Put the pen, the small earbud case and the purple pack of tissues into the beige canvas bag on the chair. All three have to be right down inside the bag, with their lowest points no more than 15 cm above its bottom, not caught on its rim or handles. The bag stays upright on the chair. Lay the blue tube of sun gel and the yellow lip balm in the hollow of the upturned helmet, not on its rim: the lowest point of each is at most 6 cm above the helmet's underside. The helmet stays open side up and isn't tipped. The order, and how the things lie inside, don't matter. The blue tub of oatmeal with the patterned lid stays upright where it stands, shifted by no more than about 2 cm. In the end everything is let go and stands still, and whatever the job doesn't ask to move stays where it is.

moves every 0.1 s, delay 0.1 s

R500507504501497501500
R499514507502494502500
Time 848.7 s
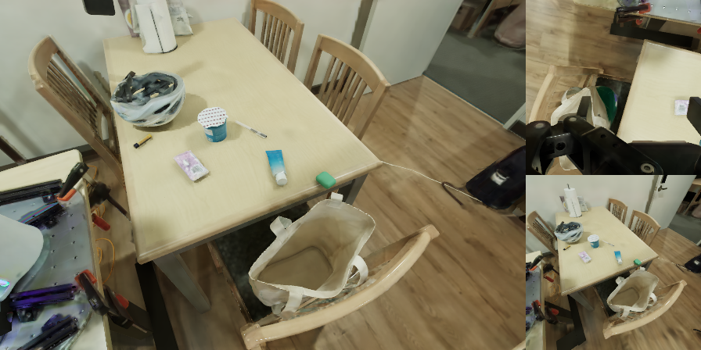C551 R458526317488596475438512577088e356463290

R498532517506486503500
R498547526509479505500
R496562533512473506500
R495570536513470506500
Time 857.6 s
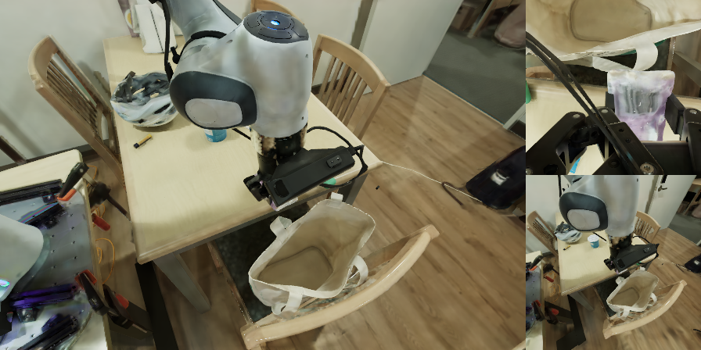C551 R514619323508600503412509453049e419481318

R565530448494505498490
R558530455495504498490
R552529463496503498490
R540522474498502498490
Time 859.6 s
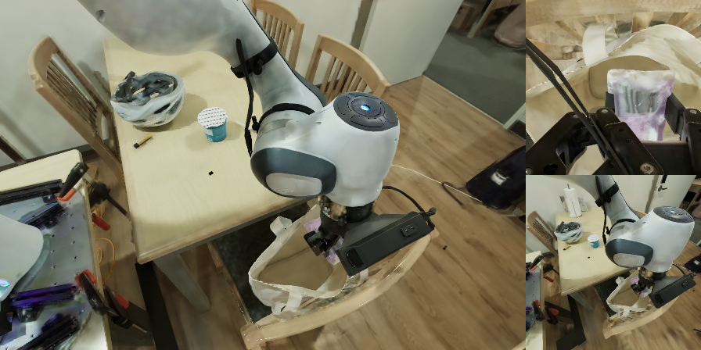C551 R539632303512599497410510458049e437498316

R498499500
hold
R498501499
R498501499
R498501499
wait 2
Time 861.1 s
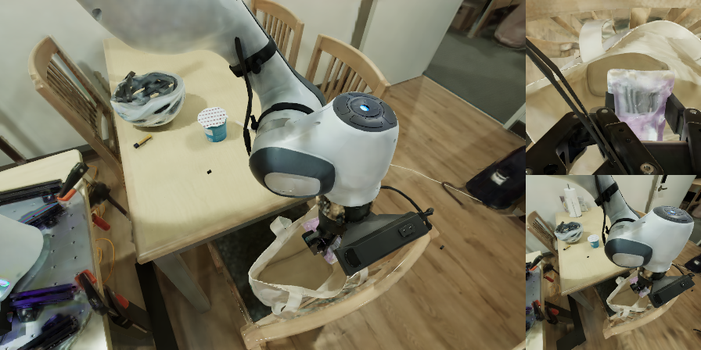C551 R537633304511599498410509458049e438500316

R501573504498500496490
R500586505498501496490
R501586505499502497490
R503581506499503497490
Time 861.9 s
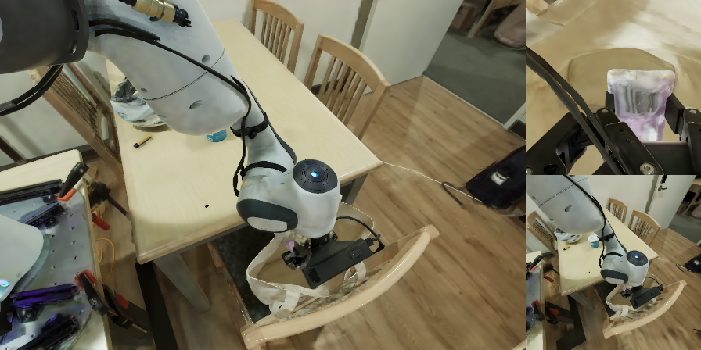C551 R530670308512599496410509457049e447520316

R511534503500504496490
R510528502500504497490
R510520500500504497490
R510515499500504497490
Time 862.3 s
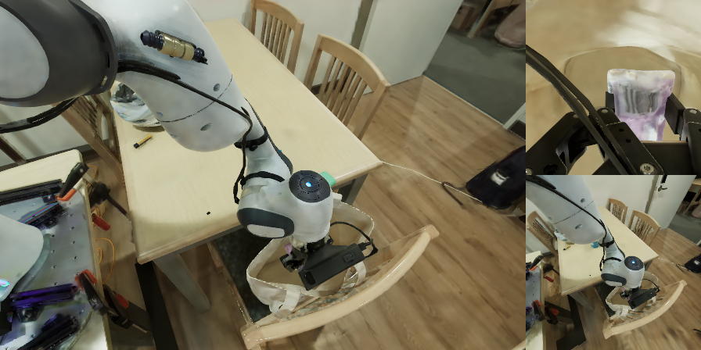C551 R530676309512599496410509457049e448525317

R510512499500504497490
R509511499500503497490
R509511499500503497490
R507511499500503498490
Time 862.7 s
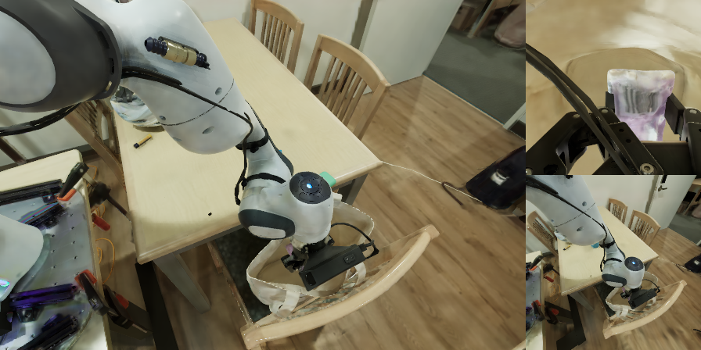C551 R532677309513599496410510458049e449527317

R505509499
R503505499
R502501500
R501498500
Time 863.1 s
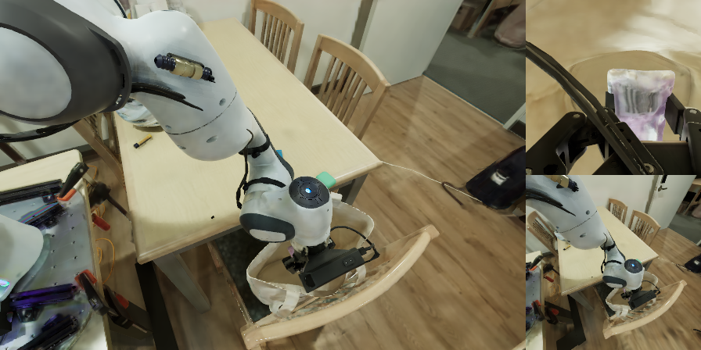C551 R533680309515599496409512460049e449530317

R500497500
R499497499
R497497499
R497498499
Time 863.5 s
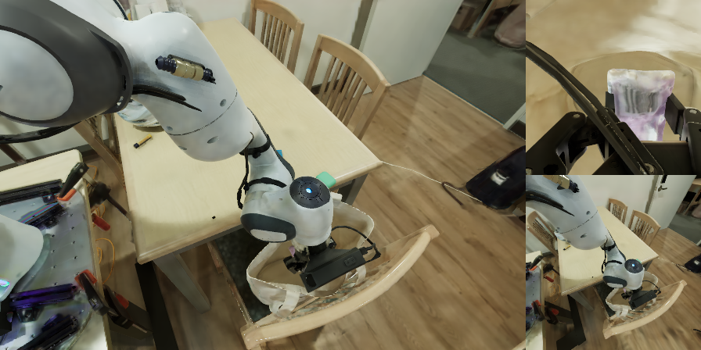C551 R534680309515599496409512460049e449531317

R497498499
R497498499
R497498499
R497498499
R497497499500499500530
R497497499500499500530
R497497500500499500530
R498497500500499500521
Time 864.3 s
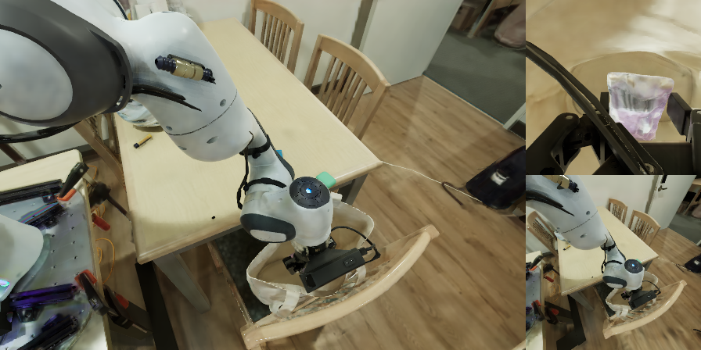C551 R533680309515599496409512460062e449530317

R499498500500499500512
hold
hold
hold
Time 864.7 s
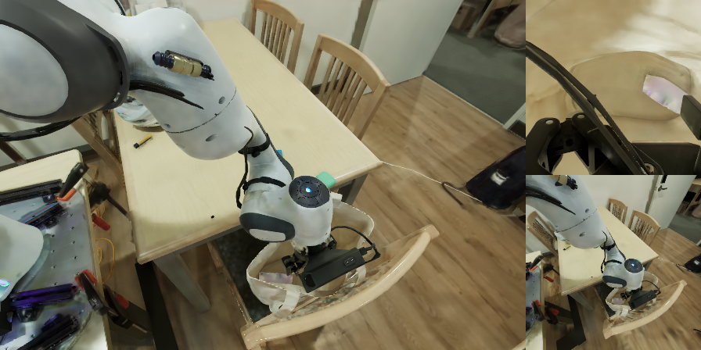C551 R533679309515599496409512460079e449529317

hold
hold
hold
hold
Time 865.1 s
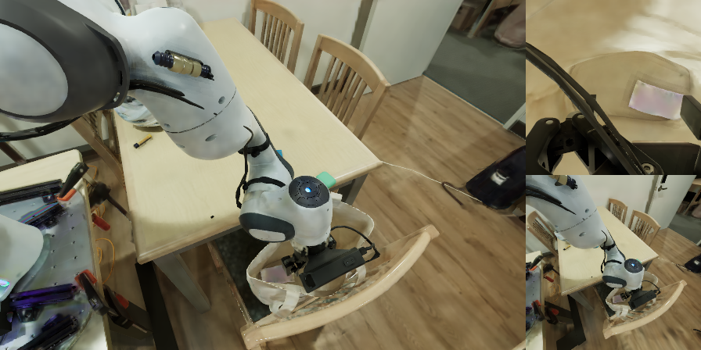C551 R533679309515599496409512460079e449529317

hold
R502491500500500500509
R504482498500500500509
R507458494500499500507
R509436490
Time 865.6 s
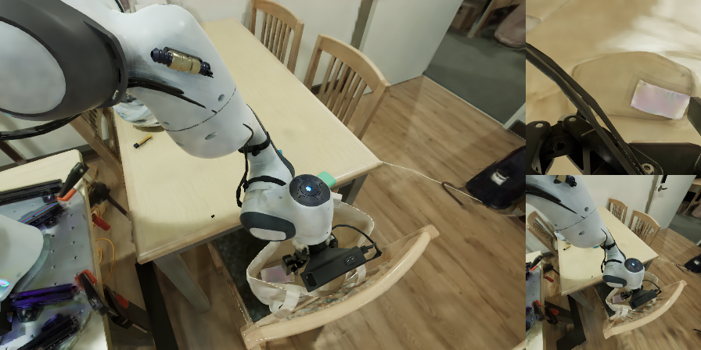C551 R534677309516599496409513460088e449527316

R509417487499498502500
R506405487499497504500
R504404503499496506500
R502408519498495507500
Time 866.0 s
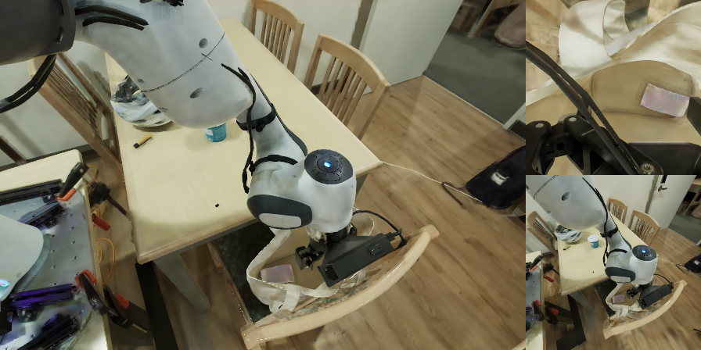C551 R541655306518598496411515457088e445514315

R500429547497494509500
R499449568496493510500
R500471583495493510500
R505485588494493510500
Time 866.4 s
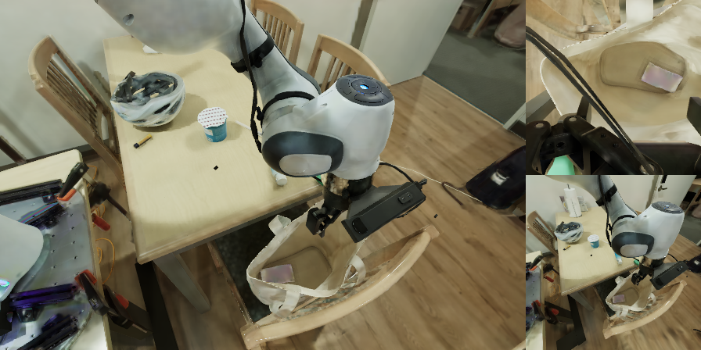C551 R542631324511599499415508448088e438502319

R510492586493494510500
R515495584493494509500
R519499574494495508500
R520502565494496507500
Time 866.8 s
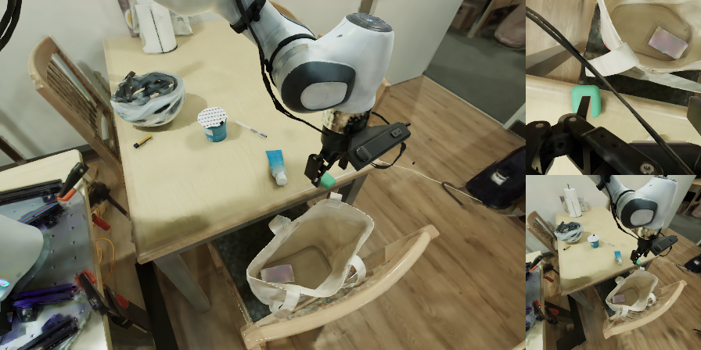C551 R542626349503600497419500441088e437505327

R519505547494498505500
R517506533495499504500
R514508517495501502500
R511507507496502501500
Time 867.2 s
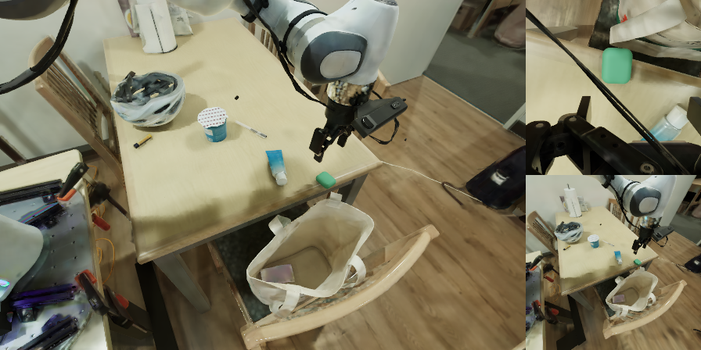C551 R545625364498600495423495437088e440515331

R508507502496503501500
R505505499496503501500
R504504498496503501500
R503504498496503501500
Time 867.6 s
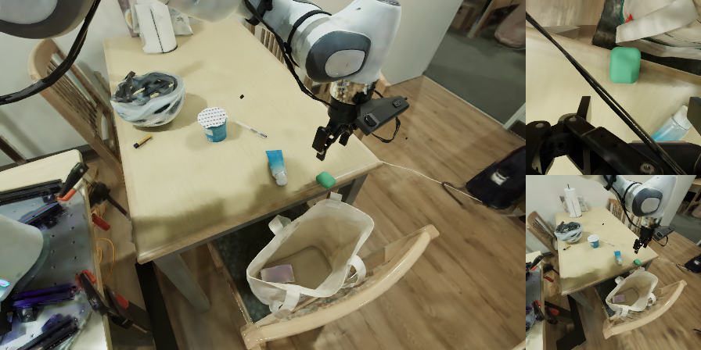C551 R546626365497600494423494437088e441519332

R504503500497502500500
R505500502
R505498502
R503496501
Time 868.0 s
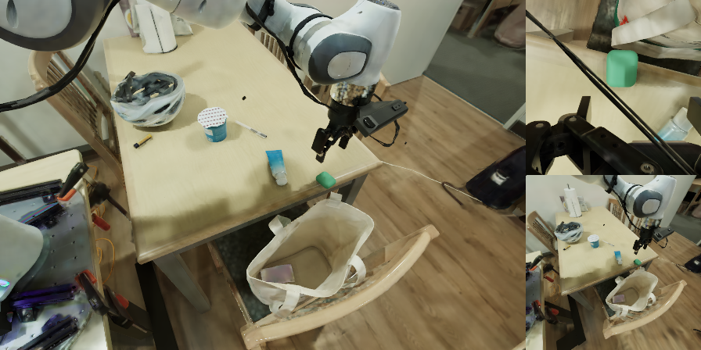C551 R546627365496600492422492439088e442522332

R501496500
R500498500
hold
R498500500
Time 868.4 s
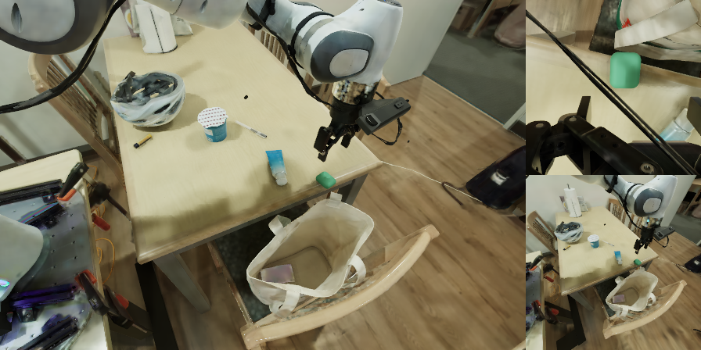C551 R547626365497600492422492438088e442523332

R498500500
R498500500
R498500500
R498500500
R498500499
R498500499
R498500499
R498500499
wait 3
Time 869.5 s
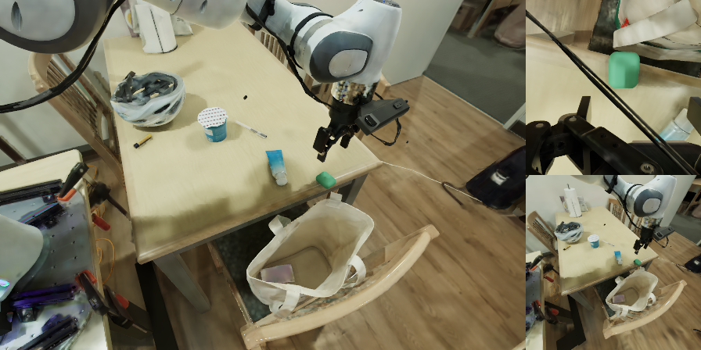C551 R547627365496600492421492439088e442523332

R500498501
R500498501
R500505500500500499483
R501512500500500499483
R502528499500501499486
R506543499
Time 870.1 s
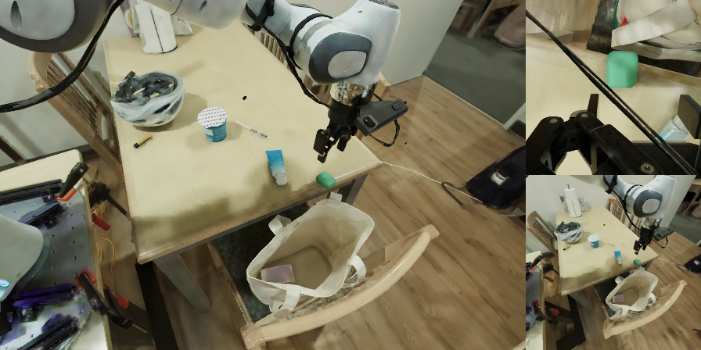C551 R546628365495599491422491439071e442524333

R508553500
R510558501501502498500
R512552502502502497500
R514544503502502497500
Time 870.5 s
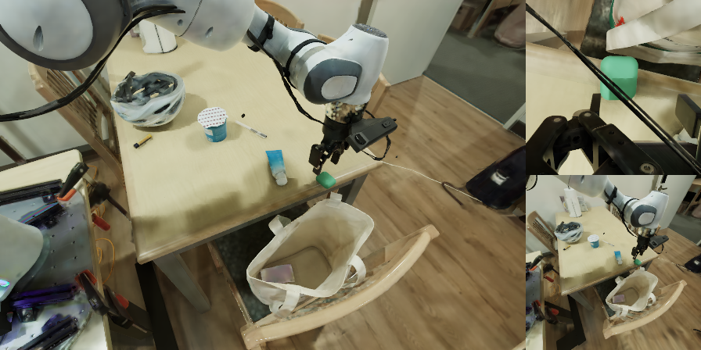C551 R544640363495599490421489439071e443528333

R514532504503502497500
R514523505503501497500
R513516506503501498500
R512512506503501498500
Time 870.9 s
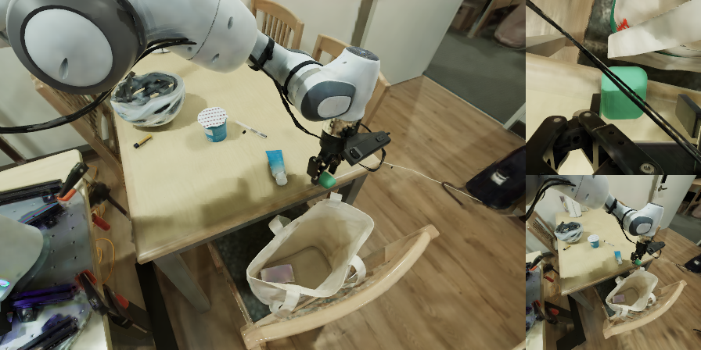C551 R545649362495599489421490439071e444535333

R511509506503501498500
R510508505503501498500
R509508505503501498500
R509508505503502498500
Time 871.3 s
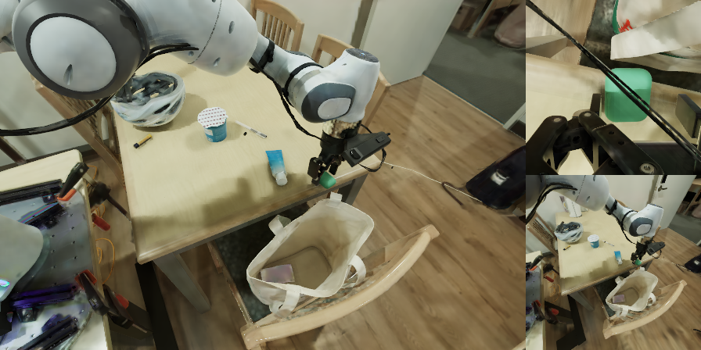C551 R545649363496599489421490439071e444536333

R509508505503502499500
R509507504503501498500
R509504503
R506501503
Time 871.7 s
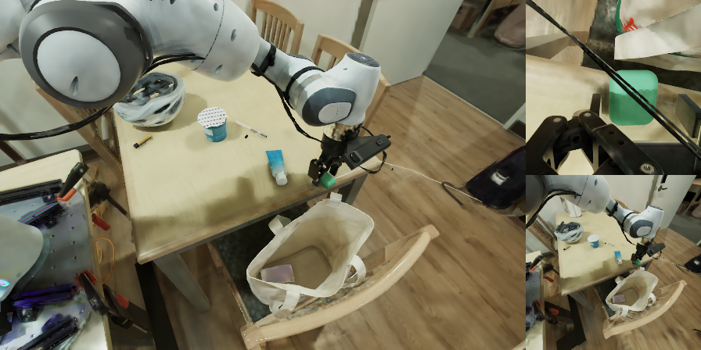C551 R546651363496600491420492440071e445538332

R503498503
R501497502
R500498501
hold
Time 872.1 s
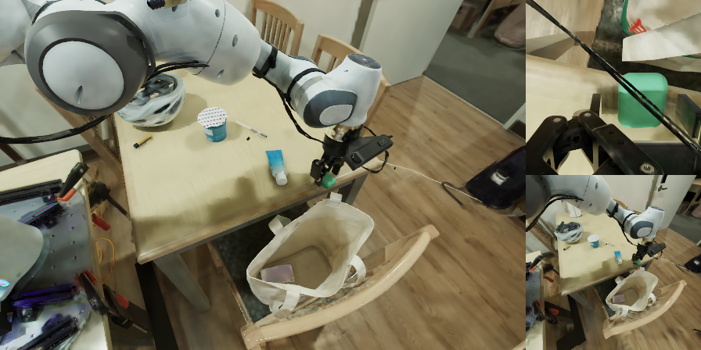C551 R548651364498600493420494440071e445540331

R498500499
R498500499
R498500499
R498500499
R498500499
R498500499
R498500499
R498500499
R498500499499500501460
R498499499499500501460
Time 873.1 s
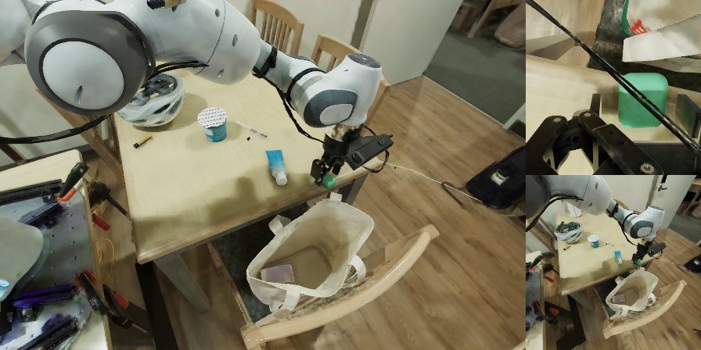C551 R548651364498600492420494440069e445540331

R498499499499500501460
R498499499499500501460
R498499499499500501460
R499499499500501501460
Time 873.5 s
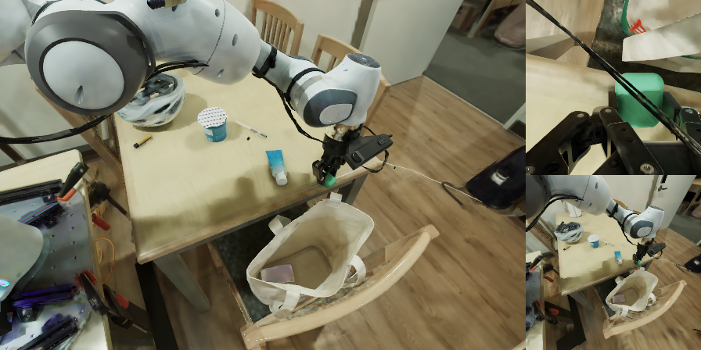C551 R548651364498600492421493440044e445540332

R499499499500501501460
R499499499500500501460
hold
hold
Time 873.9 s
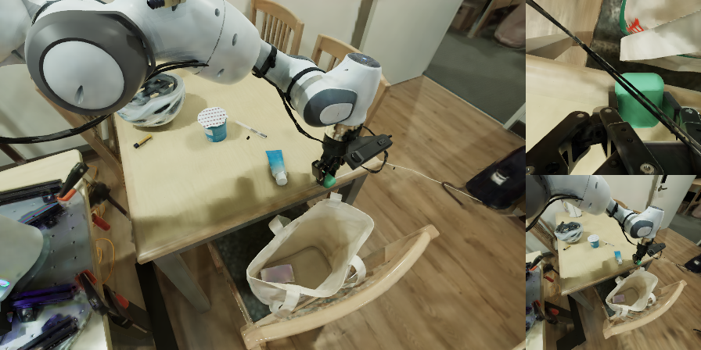C551 R547651364497600492420492440044e445540332

hold
hold
R502499501
R502499501
R502499501
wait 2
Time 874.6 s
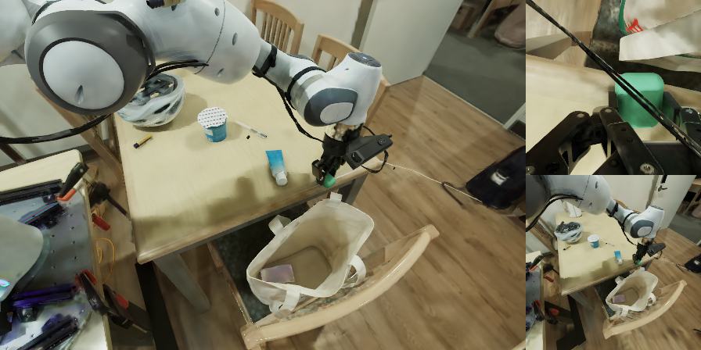C551 R547651364496600492420492440044e445540332

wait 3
R500493500
R500484500
R498464492500502499490
R494446484500505499490
R486440462501511497490
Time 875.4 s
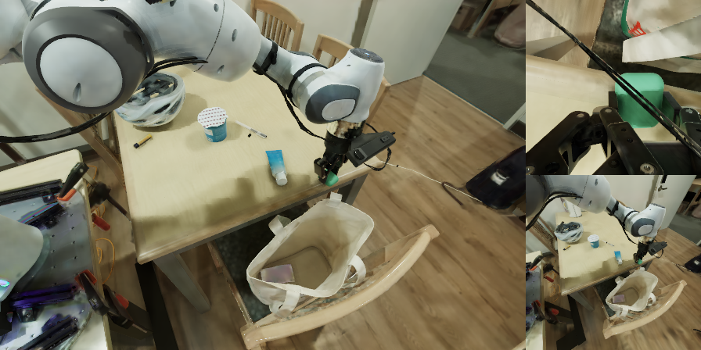C551 R549647363498600492420493440044e445537331

R476442443502517496490
R467457427503523495490
R457472418505526495490
R449486415506527495490
